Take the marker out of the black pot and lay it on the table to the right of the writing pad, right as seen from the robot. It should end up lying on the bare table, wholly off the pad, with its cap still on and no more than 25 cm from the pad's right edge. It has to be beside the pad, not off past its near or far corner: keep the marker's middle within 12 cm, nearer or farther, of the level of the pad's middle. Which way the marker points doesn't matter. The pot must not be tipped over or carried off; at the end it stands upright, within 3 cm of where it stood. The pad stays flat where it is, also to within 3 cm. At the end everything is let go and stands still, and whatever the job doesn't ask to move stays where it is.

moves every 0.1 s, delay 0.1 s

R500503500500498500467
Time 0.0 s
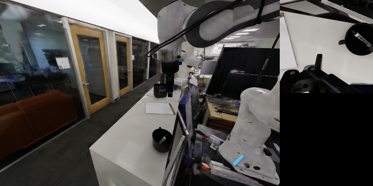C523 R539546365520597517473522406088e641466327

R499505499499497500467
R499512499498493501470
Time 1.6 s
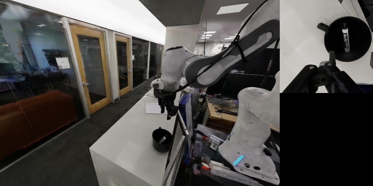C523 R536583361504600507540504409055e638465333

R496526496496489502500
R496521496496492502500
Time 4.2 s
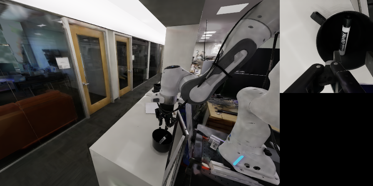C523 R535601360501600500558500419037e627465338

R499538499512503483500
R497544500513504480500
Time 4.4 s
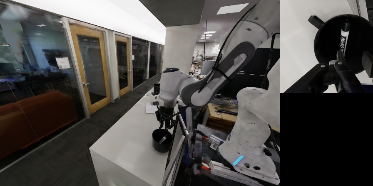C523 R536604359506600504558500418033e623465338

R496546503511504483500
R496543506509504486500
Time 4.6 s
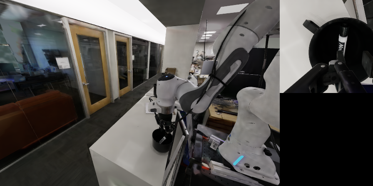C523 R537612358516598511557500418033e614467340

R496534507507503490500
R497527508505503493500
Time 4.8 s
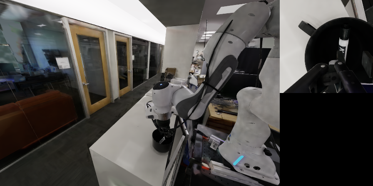C523 R537617358520597512556499417033e608469342

R498520508505502496500
R498516508504502498500
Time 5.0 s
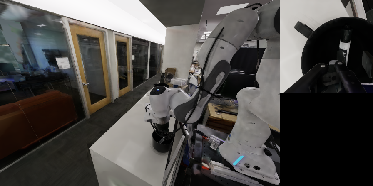C523 R538621358523596513556498417033e603471343

R498514509504502499500
R496510508504502500500
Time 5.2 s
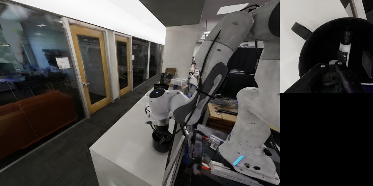C523 R538623359524596513556497417033e601472344

R496509508503501500500
R496509508503501500500
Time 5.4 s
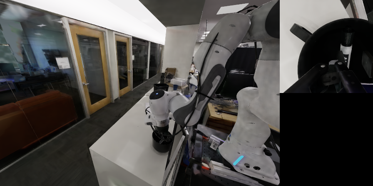C523 R539625359525596514555498417033e600472344

R496510508503501500500
R497510508503501500500
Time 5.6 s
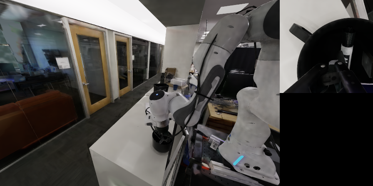C523 R539626359524596514556498417033e599473345

R497509507503501500500
R497508507503502500500
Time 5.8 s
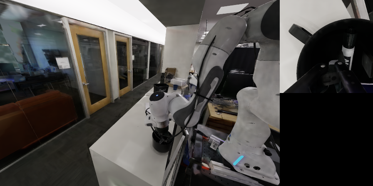C523 R539627359525596514556497417033e598473345

R496506507503502500500
R496504507503501500500
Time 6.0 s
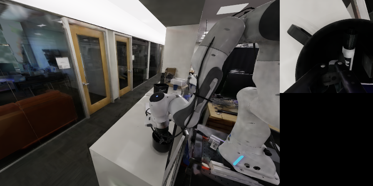C523 R539628359525596513555497417033e598473345

R495502506503501500500
R495502506503501500500
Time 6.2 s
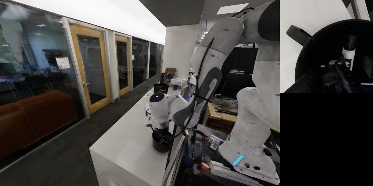C523 R539628360525596513555497417033e597474345

R495501506503501500500
R495501506503501500500
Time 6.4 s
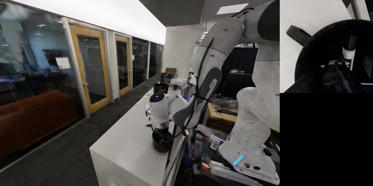C523 R539629360525596514555497417033e597474346

R496501505503501500466
R497501504502501500466
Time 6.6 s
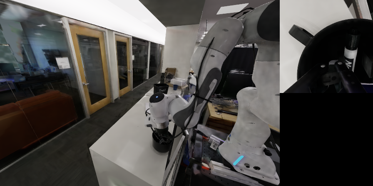C523 R539629360524596515555499417031e597474346

R499501502501501500469
R500500501500501500480
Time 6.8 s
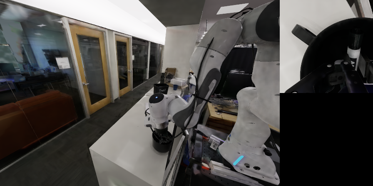C523 R538629361524596516555500416018e596474346

R501500500500500499484
R501500499500500499484
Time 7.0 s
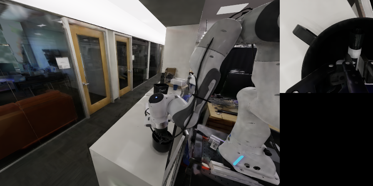C523 R538629361524596516554500416016e596474346

R501500499500500499484
hold
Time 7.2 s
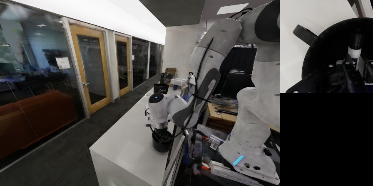C523 R538629361524596516554500416016e596474346

hold
hold
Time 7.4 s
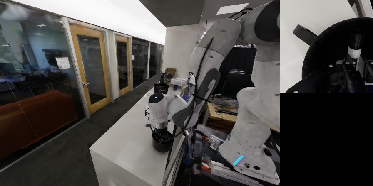C523 R538629361524596516554500416016e596474346

hold
hold
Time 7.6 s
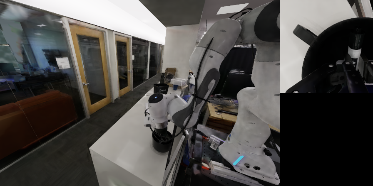C523 R538629361525596516554500416016e596474346

hold
hold
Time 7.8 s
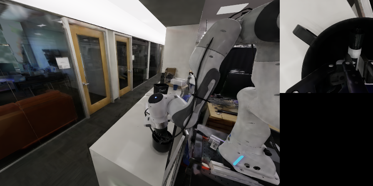C523 R538629361525595516554500416016e596474346

hold
R501498499
R501495499
R502488499
R502480499
R503468501
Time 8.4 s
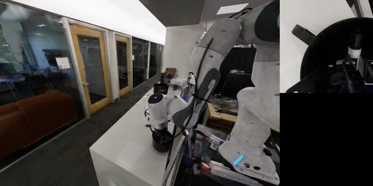C523 R538629361526595516555500416016e596474346

R504457502
R506445503
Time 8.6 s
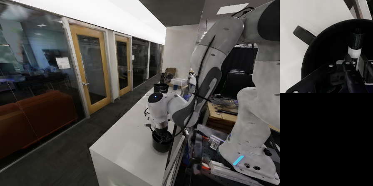C523 R538626361526595517554500416016e598473345

R508437503
R511434508498500503490
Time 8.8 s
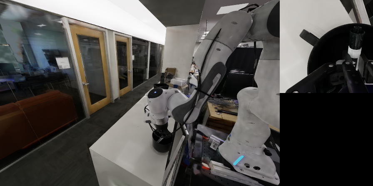C523 R538619362527595517553500415016e603471344

R513434513498501503490
R517447523498503504490
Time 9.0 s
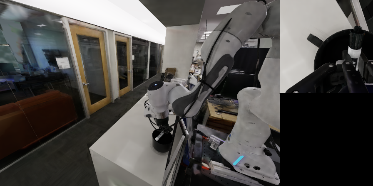C523 R539608364526595518552501415016e611468341

R520460532498505505490
R520475531497505505490
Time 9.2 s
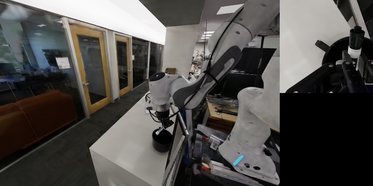C523 R539603367526595518551502414016e616467340

R521486535496507506490
R521493536496507506490
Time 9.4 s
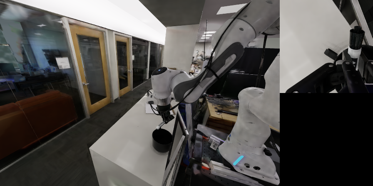C523 R542599373525595517548503412016e620466340

R519496539497508507490
R514498530497506507490
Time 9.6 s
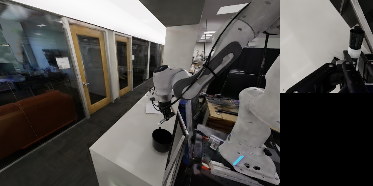C523 R545598379525596515543503410016e622466341

R512498531498505507490
R512498533498506508490
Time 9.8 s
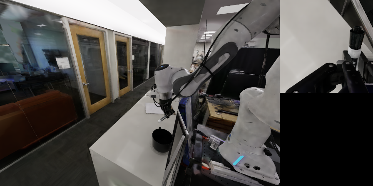C523 R547599385524596514539503408016e622466341

R513498539498506509490
R511498533498505508490
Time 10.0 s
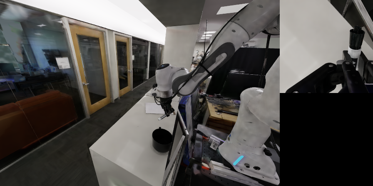C523 R549599390523597512535504406016e623466342

R511498534499505508490
R511499535499506508490
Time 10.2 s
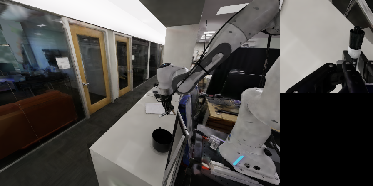C523 R551599396521597511531504405016e623466343

R511499540499506508490
R509500533499504507490
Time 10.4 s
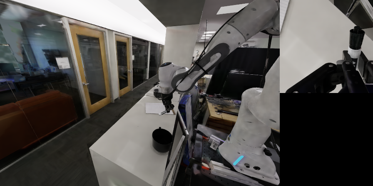C523 R552598401520597511527505404016e624466344

R508500536499505507490
R506501538499506507490
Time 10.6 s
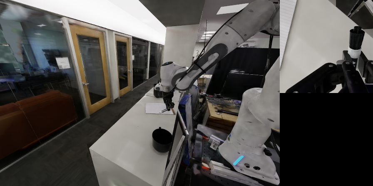C523 R556598408518598510522506403016e624466345

R506500544499507508490
R504500537499505507490
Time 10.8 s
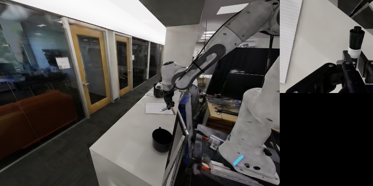C523 R557598412517598510519506402016e624466346

R504501539499506507490
R504501541499506508490
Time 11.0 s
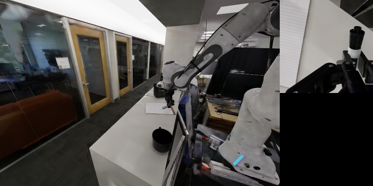C523 R559599418515598509515507401016e623466348

R505501546499507508490
R503501539499505507490
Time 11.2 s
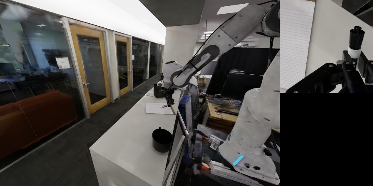C523 R560599423514599508510507401016e622466350

R504502541500506507490
R503504542500506507490
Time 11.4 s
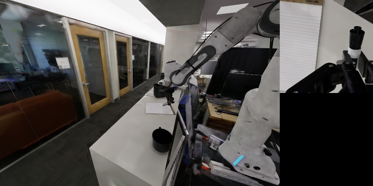C523 R562599429512599507506507400016e621467352

R505505547500507508490
R504504540500505507490
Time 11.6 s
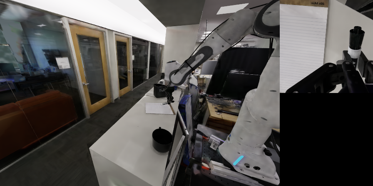C523 R564600434511599507502507400016e620468354

R505506542500506507490
R505508544501506507490
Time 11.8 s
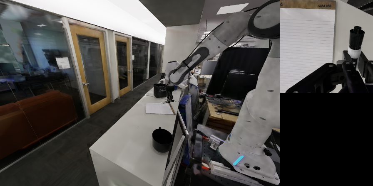C523 R565601439509599506497506400016e618468357

R505510549501507508490
R504508541501505506490
